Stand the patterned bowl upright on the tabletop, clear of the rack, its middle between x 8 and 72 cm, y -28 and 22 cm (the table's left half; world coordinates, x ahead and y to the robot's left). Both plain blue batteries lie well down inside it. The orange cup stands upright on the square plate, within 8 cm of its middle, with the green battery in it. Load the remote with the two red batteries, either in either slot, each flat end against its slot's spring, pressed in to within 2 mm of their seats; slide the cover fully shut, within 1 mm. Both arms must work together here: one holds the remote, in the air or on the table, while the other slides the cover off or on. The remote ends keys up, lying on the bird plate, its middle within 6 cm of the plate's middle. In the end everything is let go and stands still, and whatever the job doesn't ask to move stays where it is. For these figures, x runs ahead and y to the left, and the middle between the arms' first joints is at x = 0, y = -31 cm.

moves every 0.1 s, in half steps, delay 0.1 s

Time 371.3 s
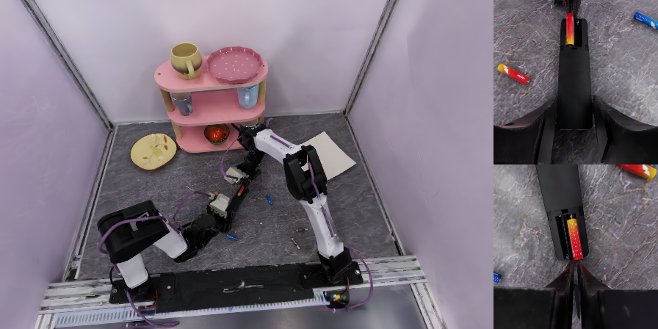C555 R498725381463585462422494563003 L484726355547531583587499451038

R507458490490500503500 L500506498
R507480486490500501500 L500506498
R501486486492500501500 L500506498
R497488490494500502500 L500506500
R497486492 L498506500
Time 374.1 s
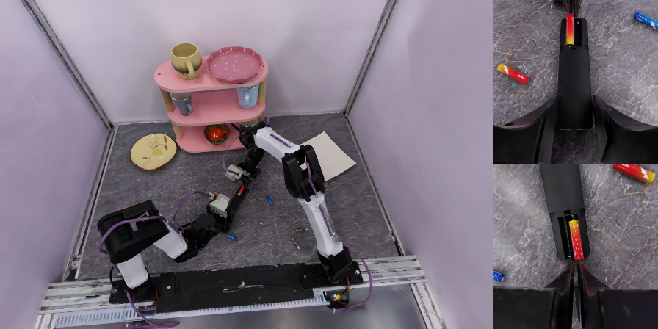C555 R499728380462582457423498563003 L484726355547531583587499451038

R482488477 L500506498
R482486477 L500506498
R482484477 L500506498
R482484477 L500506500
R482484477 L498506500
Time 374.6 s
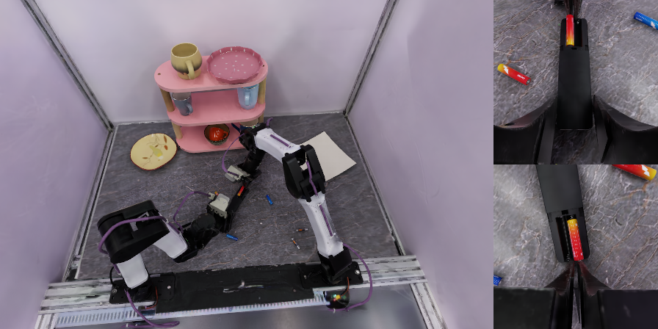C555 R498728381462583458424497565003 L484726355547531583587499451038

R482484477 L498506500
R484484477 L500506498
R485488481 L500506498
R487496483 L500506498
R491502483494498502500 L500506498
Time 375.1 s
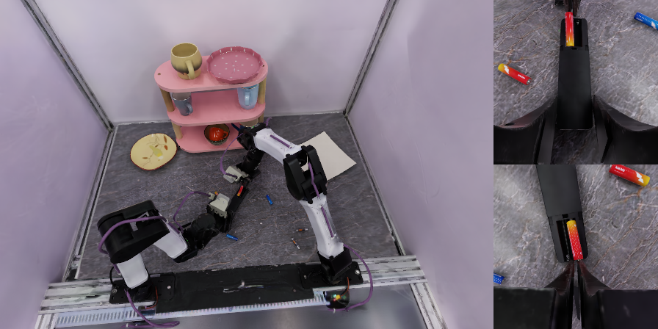C555 R497726380462584462423495564003 L484726355547531583587499451038

R493506483494498502500 L502506498
R493506483494498502500 L502506498
R491510481494498502500 L500506498
R491512481492498501500 L500506498
R491516479492498501500 L502506498
R491520479492498501500 L502506498
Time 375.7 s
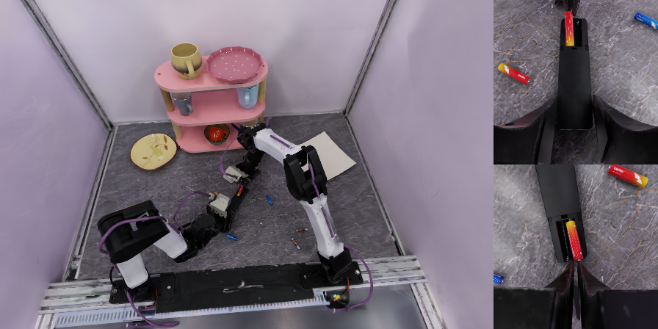C555 R497726380462584462423494564003 L484726355547531583587499451038

R492524477492498501500 L502506498
R492526477492498501500 L500506498
R492524475490498501500 L500506498
R492520475490498499500 L500506498
R492518475488498499500 L502506498
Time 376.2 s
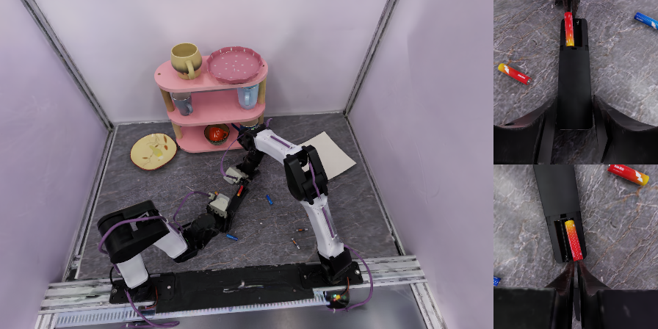C555 R497727380461585463423493564003 L484726355547531583587499451038

R492518475488498499500 L502506498
R492518475488498499500 L502506498
R492518475488498499500 L502506498
R492518475488498499500 L502506498
R492518475488498499500 L502506498
R493514479488498499500 L500506498
R497510484488498499500 L500506498
R499506490488498499500 L500506498
R502502494488498499500 L502506498
R504502498488498499500 L502506498
R508508503490498499500 L502506498
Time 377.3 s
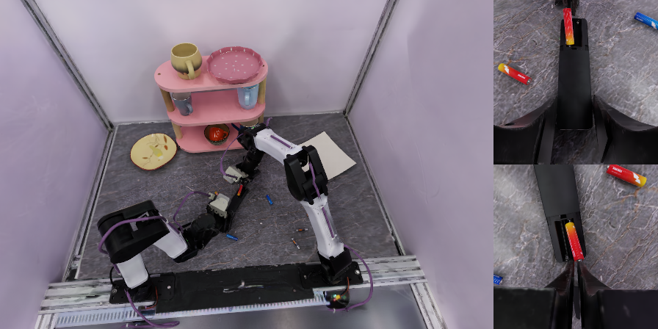C555 R497725379461584462423494564003 L484726355547531583587499451038

R513514513492500499500 L500506498
R519516521 L500506498
R520514528 L500506498
R522512530 L502506498
R522504526 L502506498
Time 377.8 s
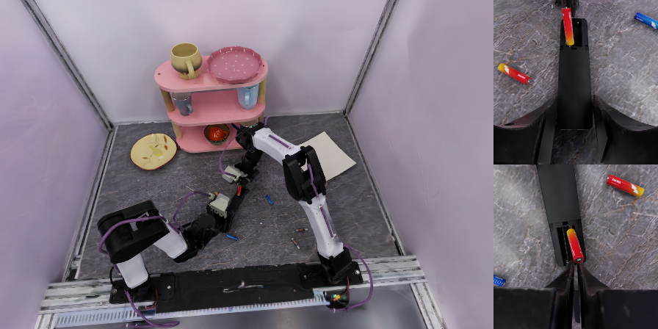C555 R496724379462583459422495562003 L484726355547531583587499451038

R519498519 L502506498
R519500519 L502506498
R519504521 L500506498
R520506524 L500506498
R520510524 L500506498
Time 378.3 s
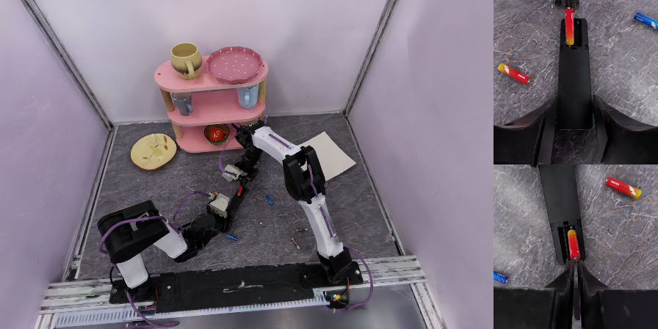C555 R496722378462583458422495562003 L484726355547531583587499451038

R520510524 L502506498
R517512521 L502506498
R515512515 L500506498
R508510507 L500506498
R500504500 L500506498
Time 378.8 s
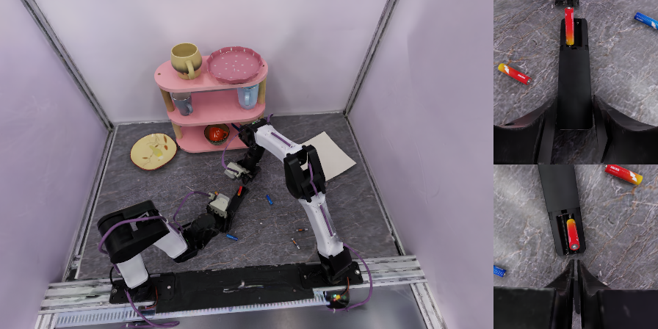C555 R499724381461582459423496564003 L484726355547531583587499451038

L502506498
L502506498
L502506498
L502506498
L502506498
R498482498500496500500 L500506498
R496462498 L502506498
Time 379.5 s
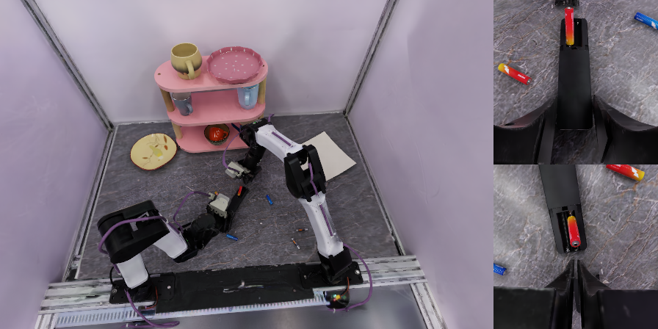C555 R499723382461582459423496564003 L484726355547531583587499451038

R491450491 L502506498
R489450481498494498500 L502506498
R485468461496496496500 L500506498
R478482446496496498500 L502506498
R474494440 L502506498
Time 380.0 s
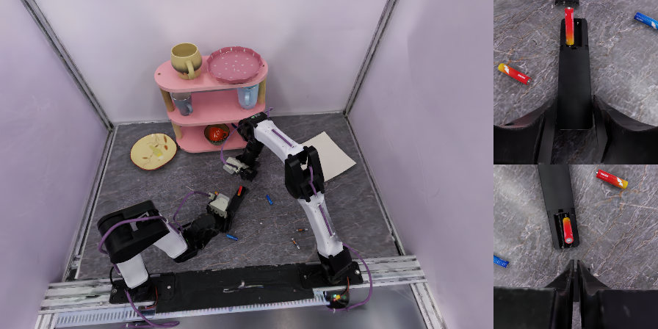C555 R496717380463582458421496561003 L484726355547531583587499451038

R472490440 L502506498
R474476468506504504500 L500506498
R479474480508504505500 L500506498
R484490493506504504500 L502506498
R492502499504504504500 L502506498
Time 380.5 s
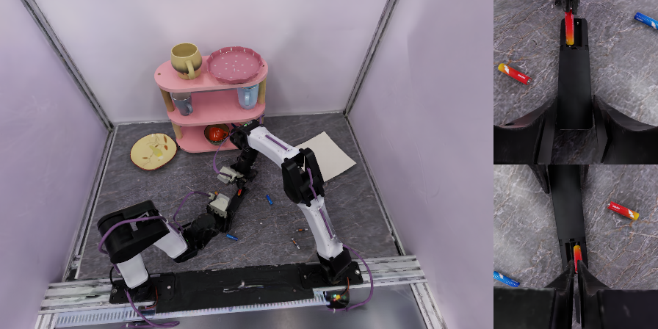C555 R493718372465582455420499560003 L484726355547531583587499451038

R496508502504504504500 L502506498
R498510504506504504500 L500506498
R500510506504504504500 L500506498
R503508512504504504500 L500506498
R503504516506504504500 L502506498
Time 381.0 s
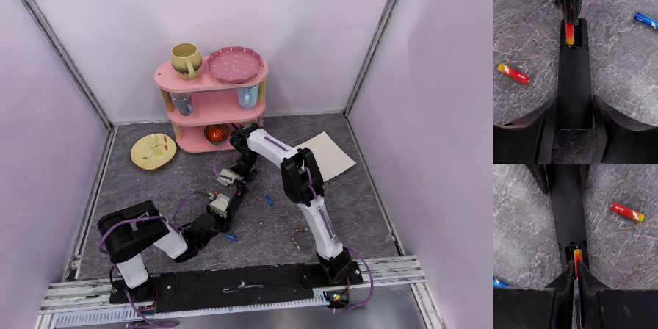C555 R493721372465582455420499560003 L484726355547531583587499451038

R507508519506504504500 L502506498
R507512519504502504500 L500506498
R511516519 L500506498
R511522519 L500506498
R511526519 L502506498
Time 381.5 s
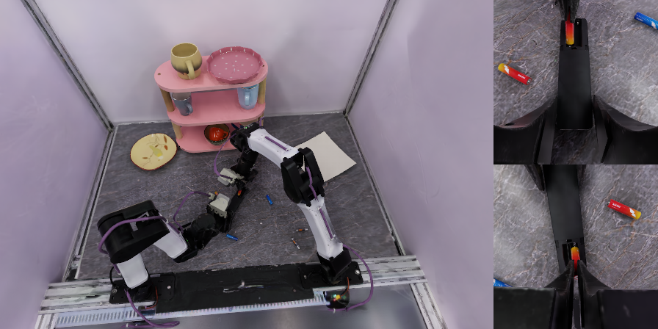C555 R493721374464583456420497560003 L484726355547531583587499451038

R511532517 L502506498
R511534519 L500506498
R511530517 L500506498
R511528515 L500506498
R511512511 L502506498
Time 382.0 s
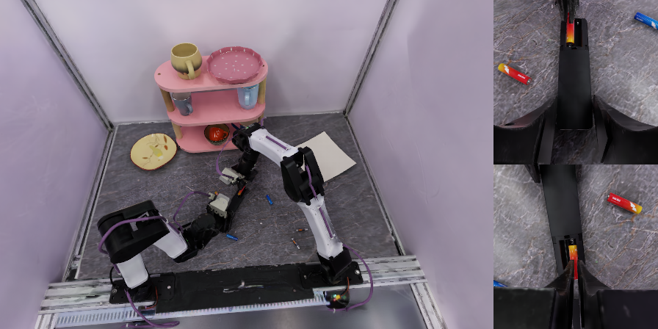C555 R494723376463582457420496560003 L484726355547531583587499451038

R509498511 L502506498
R513494515 L502506498
R515492519 L502506498
R517494519 L502506498
R521500518 L502506498
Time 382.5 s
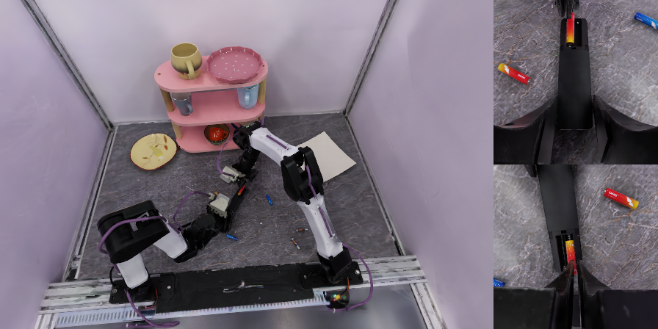C555 R494722378462582457420495560003 L484726355547531583587499451038

R521504518 L500506498
R521508518 L500506498
R519508519 L500506498
R517506513 L502506498
R513502509 L502506498
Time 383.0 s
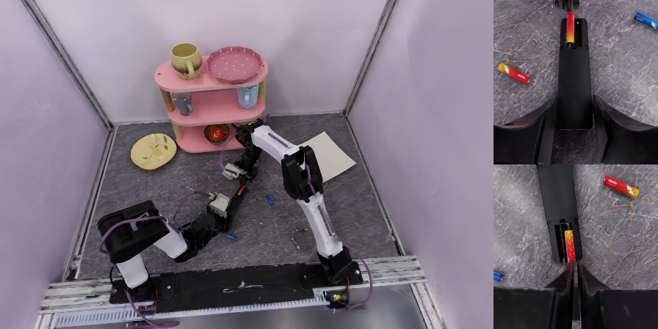C555 R496723380462582457421495561003 L484726355547531583587499451038

R512502505 L502506498
R510500505 L500506498
R510502507 L500506498
R510502507 L500506498
R510502507 L502506498
R510502505 L502506498
R508502505 L502506498
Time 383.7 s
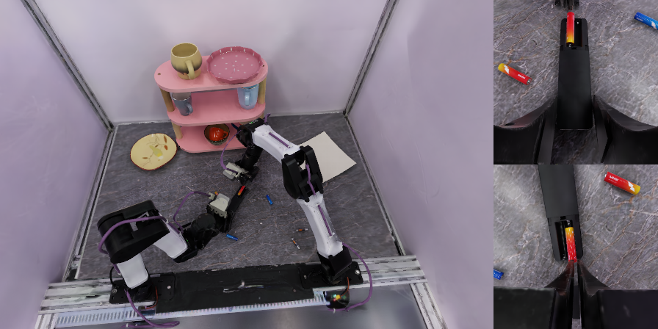C555 R497723380462582457421496561003 L484726355547531583587499451038

R504502502 L502506498
L502506498
L500506498
L500506498
L500506498
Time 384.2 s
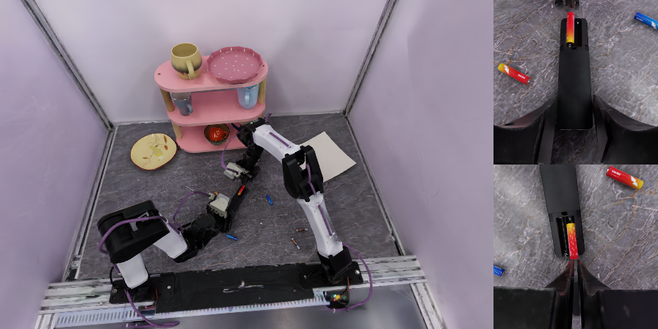C555 R497723381463582457421496561003 L484726355547531583587499451038

R502504502 L502506498
R506510504 L502506498
R504510504 L502506498
R504508504 L500506498
R500508500 L500506498
R496510494 L500506498
R495512492 L500506498
R493514487 L500506498
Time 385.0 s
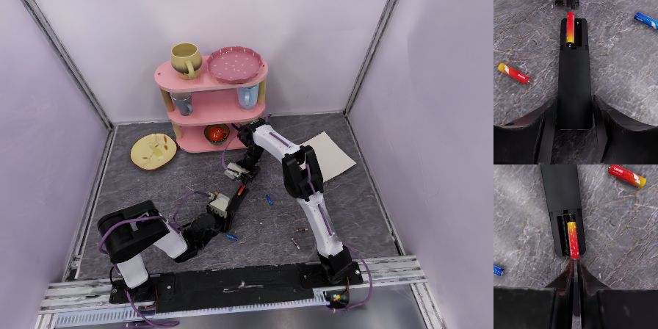C555 R498724381463582457421497561003 L484726355547531583587499451038

R493516487 L500506498
R491512487 L502506498
R487508487 L502506498
R485504481 L502506498
R482500477 L502506498
